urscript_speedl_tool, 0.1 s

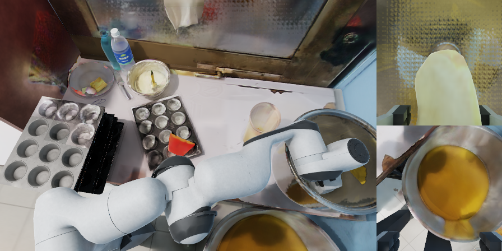R 205 650 -171, 1 100 -1, 63 -2 -78, 78. L 440 825 195, -5 100 6, 21 7 -97, 60. Camera 966, 0 91 42, 100 0 0

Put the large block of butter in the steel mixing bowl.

speedl(in_tool([0.000, 0.000, 0.000, 0.00, 0.00, 0.00]), a=5) # right
rq_move(0) # right
speedl(in_tool([-0.002, 0.006, -0.002, 0.03, -0.02, 0.01]), a=5) # left
rq_move(71) # left
